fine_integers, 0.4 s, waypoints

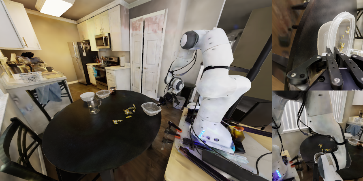R 358 -156 71, 41 72 -56, 32 46 83, 9. Camera 137 582 573, 51 -75 -41, -82 -57 1
35828,-15634,7140,7282,24882,13454,935

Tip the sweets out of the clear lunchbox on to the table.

36202,-15522,5773,6789,24963,12997,0
